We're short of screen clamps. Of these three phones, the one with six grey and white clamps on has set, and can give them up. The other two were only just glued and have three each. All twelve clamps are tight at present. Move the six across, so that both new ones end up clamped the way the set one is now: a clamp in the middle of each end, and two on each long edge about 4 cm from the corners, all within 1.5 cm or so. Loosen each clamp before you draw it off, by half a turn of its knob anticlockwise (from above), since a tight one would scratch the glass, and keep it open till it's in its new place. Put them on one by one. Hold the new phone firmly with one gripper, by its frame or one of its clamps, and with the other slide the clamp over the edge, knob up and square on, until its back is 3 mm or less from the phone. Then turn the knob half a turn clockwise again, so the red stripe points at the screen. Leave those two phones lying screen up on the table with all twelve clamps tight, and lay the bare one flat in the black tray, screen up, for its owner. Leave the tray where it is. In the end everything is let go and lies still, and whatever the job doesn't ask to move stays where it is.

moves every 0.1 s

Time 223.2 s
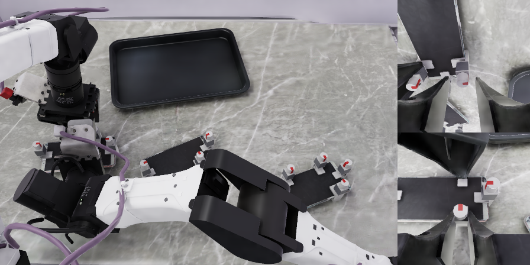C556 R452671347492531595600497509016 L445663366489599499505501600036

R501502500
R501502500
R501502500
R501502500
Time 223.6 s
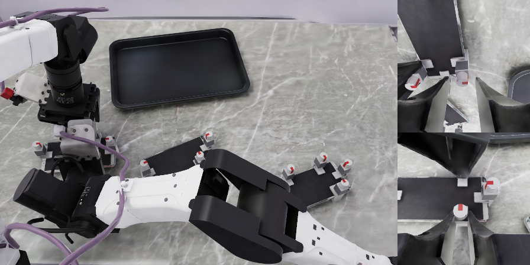C556 R452671347492531595600497509016 L446663366490599499504501600036

R501502500 L499500499500500500473
R501502500 L499500499499500500472
R501502500 L499500500500500500480
R501502500 L500500501500500500495
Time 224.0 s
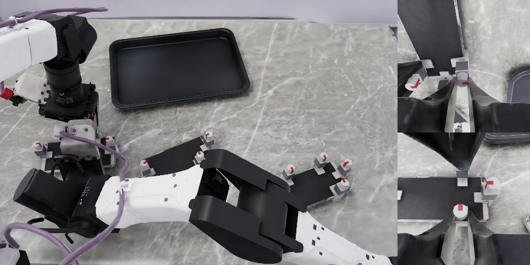C556 R452671347492531595600497509016 L446663366490600499504501600014

R501502500 L500501502501505500495
R501502500 L501503504502510500495
R501502500 L501507503501524501504
R501502500 L500511501500536501500
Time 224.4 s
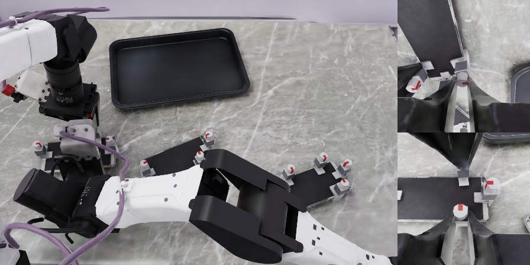C556 R452671347492531595600497509016 L446663367491600501515501599014

L500511501499552501500
R501502500 L500511501499564502500
R501502500 L501511502499575502500
R501502500 L502511502499582502500
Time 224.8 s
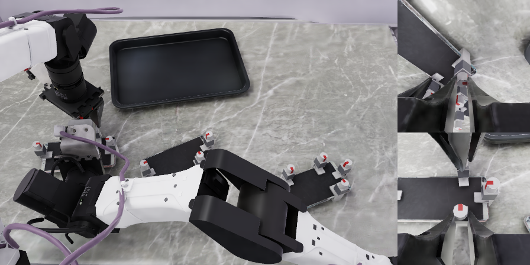C556 R452671347492531595600497509016 L447663368493600506565500576014

L503511501500586502500
R501502500 L503511501500588503500
R501502500 L503511500500590503500
R501502500 L503511499501591504500
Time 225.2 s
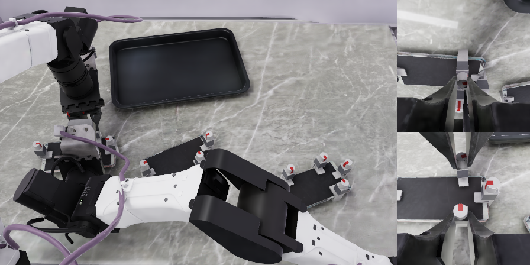C556 R452671347492531595600497509016 L450663368500600510600499508014

R501502500 L504511497501592504500
R501502500 L503511496501592503500
L503511495500590503500
R501502500 L503511494500589503500
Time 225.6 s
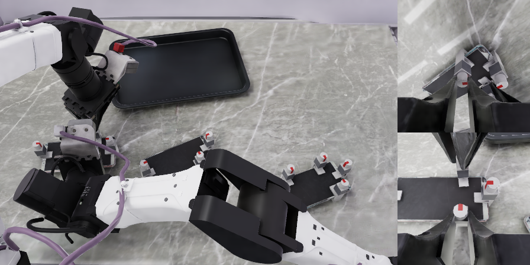C556 R452671347492531595600497509016 L453663366507599509574501432014

R501502500 L503511493500582503500
R501502500 L503511493499575502500
R501502500 L502511493499559502500
R501502500 L502511493498545502500
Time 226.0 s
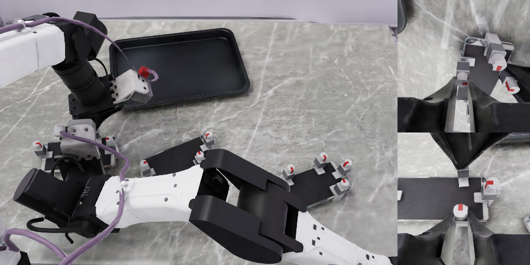C556 R452671347492531595600497509016 L453663364511599505518502402014

L501510493498529502500
R501502500 L500510493497518502500
R501502500 L500508493497510502500
L500505493497507502500
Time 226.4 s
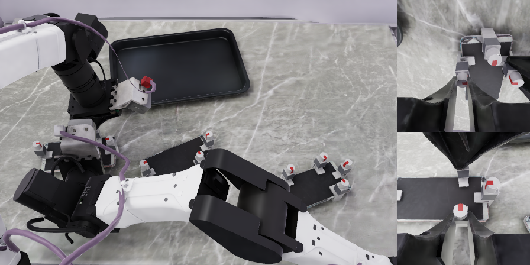C556 R452671347492531595600497509016 L453663363511599503503503400014

R501502500 L500502495498505501500
L500499497499505501500
R501502499 L500499497498504501500
R501502499 L501499497498504501500
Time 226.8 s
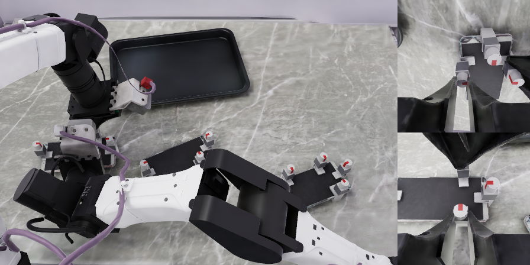C556 R452671347492531595600497509016 L453663363512599503501503400014

R501502500 L501499497498504501500
R501502500 L501499497499503501500
R501502500 L500499497498503501500
R501502499 L501499497498503501500
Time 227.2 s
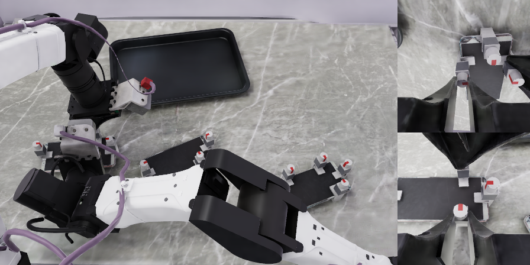C556 R452671347492531595600497509016 L453663363512599503501503400014

R501502499 L500499497499503501500
R501502500 L500499497
R501502500 L500499497
L500499497
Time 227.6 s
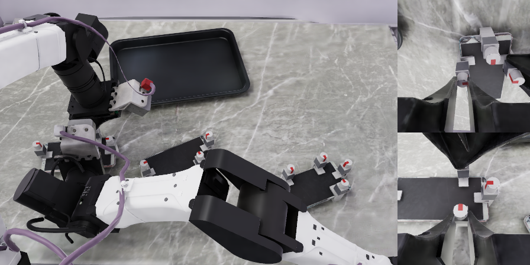C556 R452671347492531595600497509016 L453663363511599502498503400014

R501502500 L500500498
R501502500 L500499498
R501502500 L500499498
R501502499500500500521 L500500498499499501523
R501502499500500500521 L500500498499499501523
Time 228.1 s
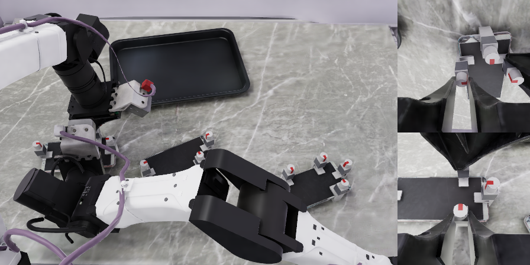C556 R452672347492532594600498509025 L453663362510600501497501400026

R501502500500500500519 L500500498499499500519
R502495499 L502500503
R503496498 L503498504501498498500
R503496499 L502497502500498499500
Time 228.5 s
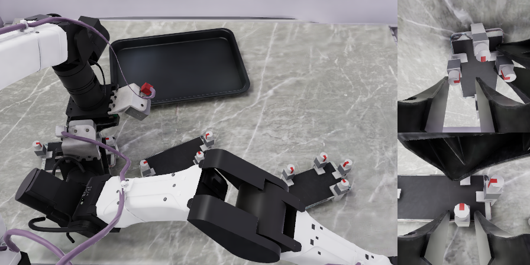C556 R451673347491533594600498510036 L452663361509600498497499400036

R503496499 L503488511505492497500
R504497499501501498500 L503479520510486496500
R507498497500502497500 L494464535521471491500
R510498495499503496500 L483451548531459487500
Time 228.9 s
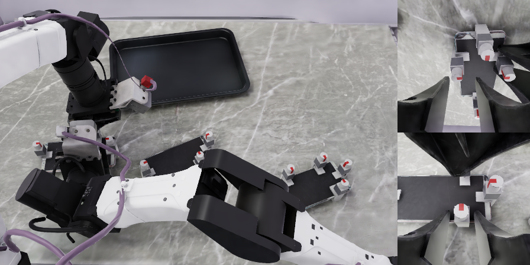C556 R452673347492532594600499509036 L453661362509600500504500400036

R510491485498502497500 L468440551541449480500
R509483476497501498500 L455435550547443474500
R513475464492499501500 L470449528543453469500
R517467456489498506500 L492460515540465465500
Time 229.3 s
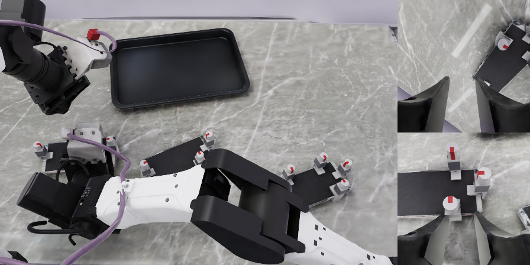C556 R455673345495535594600498506036 L439648370513591539553526420036

R538462454481499510500 L530477494534486462500
R556453458477503514500 L556485479530502461500
R570448467470511520500 L570486470528514460500
R573449473466517523500 L579484465528522459500
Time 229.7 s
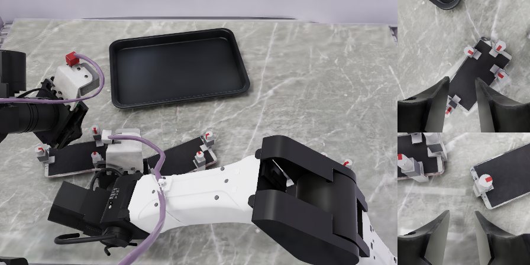C556 R476667330496558582600502503036 L449651355537573557569520430036

R573460483461528524500 L577486464525527461500
R574473488457536521500 L573490461522530463500
R570480492455545517500 L560500464514527470500
R568484493455551513500 L549509466508524475500
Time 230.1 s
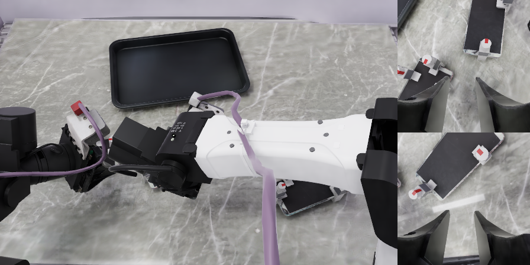C556 R499660330509585553592514462036 L465658338568554550556506417036

R549482507460554511500 L534501479507517482500
R528476522466555510500 L524494490507512487500
R504478535477546510500 L516483501510507490500
R495492538483536506500 L512481505510505492500
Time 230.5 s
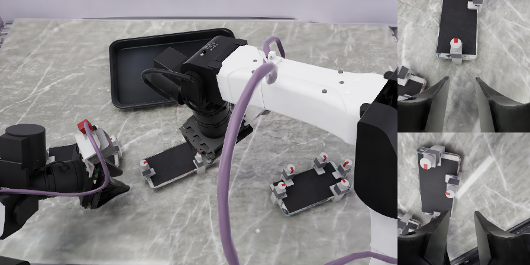C556 R508655342518597517558504418036 L470662333577548542548500412036

R496501520488522502500 L508484504508504494500
R495498508492512502500 L507487503507504495500
R496491499497505502500 L506488502507503495500
R495486499500502503500 L506488503507503495500
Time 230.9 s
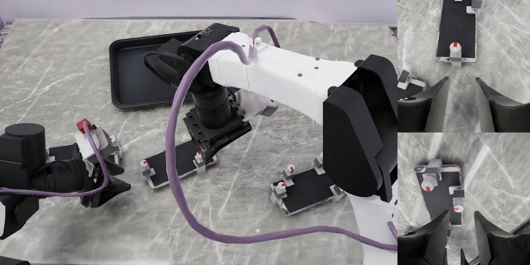C556 R508658346520598504545495411036 L471661333578546542547500412036

R494486502501501503500 L505489503507502496500
R494486503502500503500 L504490504506502497500
R494486503502500503500 L502491504505501498500
R494487504502500503500 L501494503504500499500
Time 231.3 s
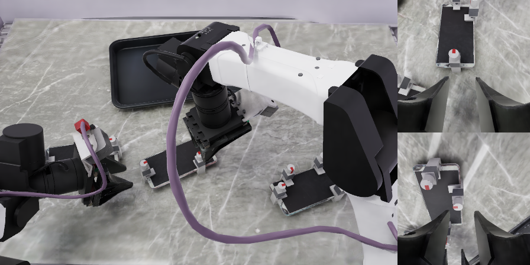C556 R508657346519598504544495411036 L472659334581542542545502411036

R494488503502500502500 L500497502
R497492502 L499499501
R499496500
hold
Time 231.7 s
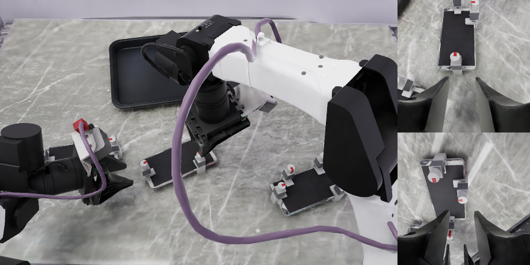C556 R507655346518598505544497410036 L472658334581540543545504411036

hold
L499502500
L499502500
L499502500
L499502500
L499502500
hold
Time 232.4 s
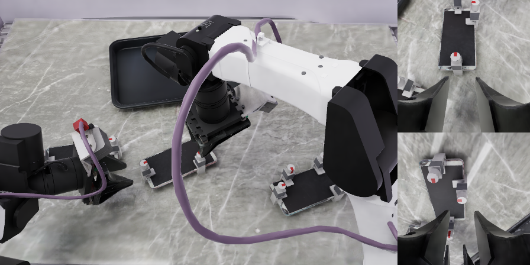C556 R507655346518598505544496410036 L472658334581540543545504411036

R497505503502500501500
R494511505503500502500
R496519504502500501500
R500526501500499499500
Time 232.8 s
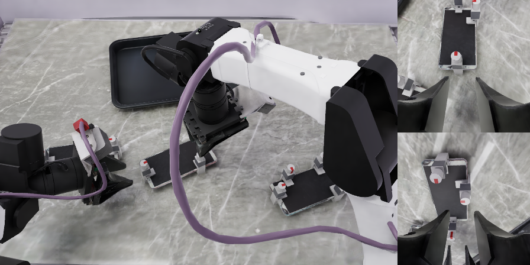C556 R506656347517598506544498410036 L472658334580541543546504411036

R502525498
R502522498499499498500
R502518499
R501513500
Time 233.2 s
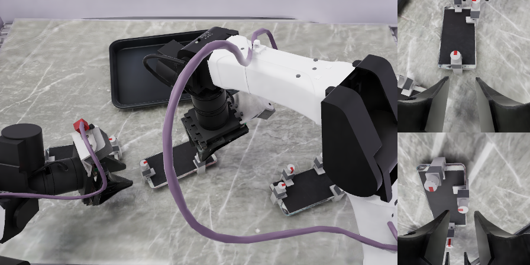C556 R507660347517598506544498410036 L472658334580541543546503411036

R501512499
R502512499
R502512498
R502512498
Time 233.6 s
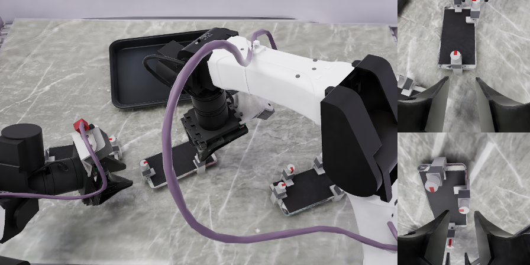C556 R507661347517598506544498410036 L472658334580541543546503411036

R502510498
R501507499
R500502500
hold
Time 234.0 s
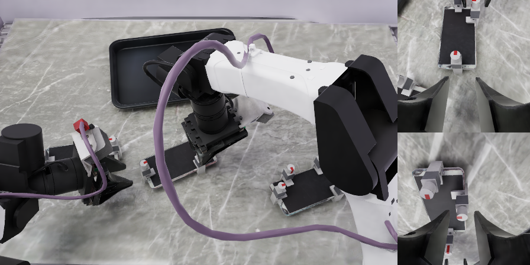C556 R507663347518598505544496410036 L472658334580541543546503411036

hold
hold
R500499500500499500473
R499499500501499500473
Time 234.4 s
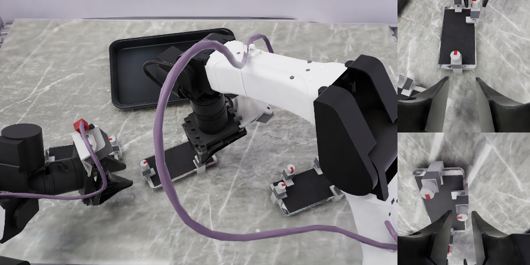C556 R507663347519598505544496410021 L472658334580541543546503411036

R497501501501494500481
R496503502502489501495
R497507502501476500495
R498511500500464500500
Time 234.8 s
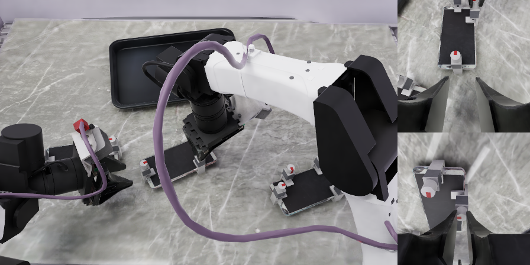C556 R507663347518598508554496416014 L472658334580541543546503411036

R498511500500447499504
R497510501500434499500
R497510501500423499500
R497510500500416499500
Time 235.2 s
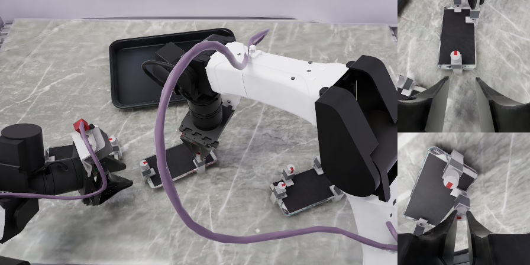C556 R507663347511598517591497460014 L472658334580541543546503411036

R497510499500412499500
R497510498500410498500
R498510497499409498500
R499511496499409498500
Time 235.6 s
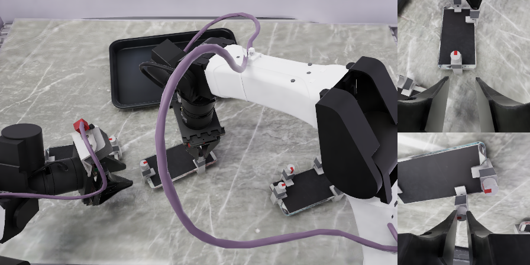C556 R508663347497598521596497529014 L472658334580541543546503411036

R500511494499408498500
R501511493499408498500
R503511493499409498500
R504511493499411498500
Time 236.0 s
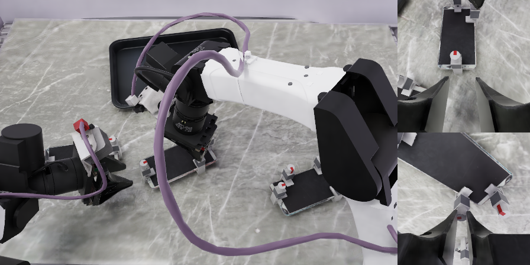C556 R507663348482598511532496595014 L472658334580541543546503411036

R504511493499419498500
R504511493499426498500
R506511493498442498500
R507511494497456498500
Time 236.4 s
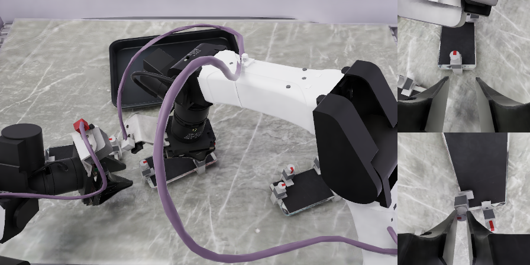C556 R507663348481598500472495596014 L472658334580541543546503411036

R506508495497473498500
R505504494496484499500
R503501496496492499500
R502499497497496500500
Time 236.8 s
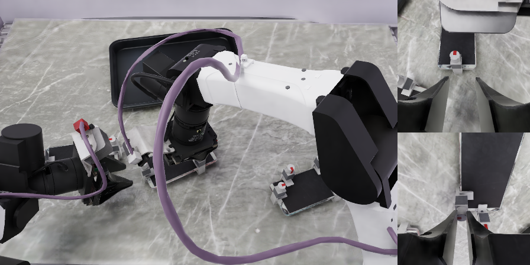C556 R506663348482598496451495587014 L472658334580541543546503411036

R501499498497498501527
R501499498497499501527
R500499498497500501522
R499499499497500501500
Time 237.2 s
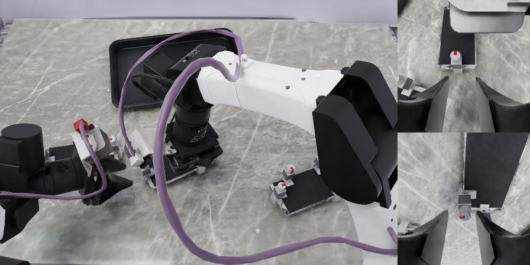C556 R507663347483598495450496586040 L472658334580541543546503411036

R499499499497500502500
R498498500
R497497501498501502500
R497497500498501502500
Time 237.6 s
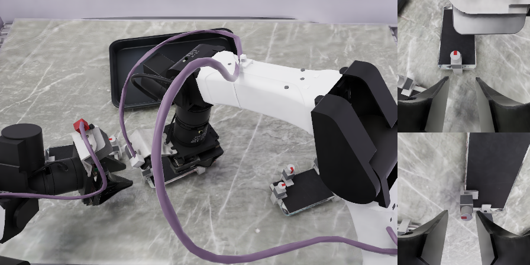C556 R507663347484599493449498586040 L472658334580541543546503411036

R498498500
R502498497498502500500
R505497495497504498500
R507490493497513497500
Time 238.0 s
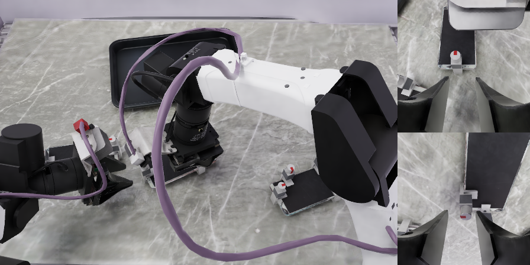C556 R508663347484598492450499587040 L472658334580541543546503411036

R507484493497521496500
R505482495497538494500 L500498502
R503482497497551493500 L500496503502500499500
R502489498497564490500 L502493508504500499500
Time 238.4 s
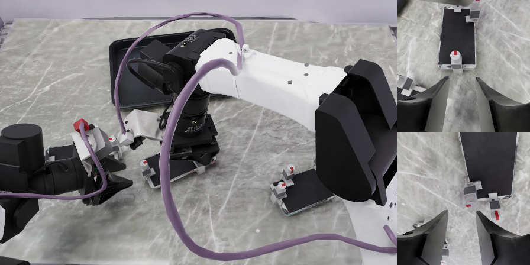C556 R508657345484599494478503598040 L472658334580541543546504411036

R504498499497572488500 L503490513507500498500
R505503499497578487500 L507499515504500499500
R504504500499581487500 L510508516499501499500
R502502503501582488500 L509510513
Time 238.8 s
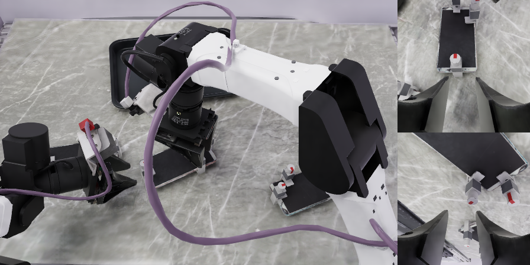C556 R508658344493600498545505589040 L474661335581542540544501410036

R499500505503583489500 L506504514499500500500
R499501507505583490494 L503493515504499499500
R499501508506584491494 L502490514505499499500
R500502509507584492495 L501492512504499499500
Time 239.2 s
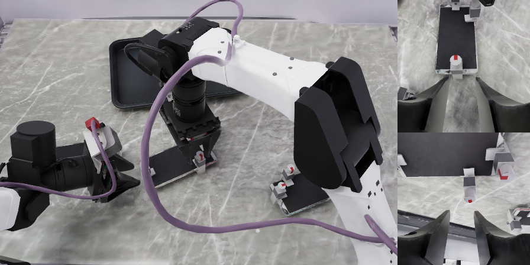C556 R506658344501600502594499535035 L475662336582542540543501410036

R501503510509584492500 L500494509
R503503510510584493500 L500494509
R505502510511584493500 L500494509
R506496510514579495500 L500495508
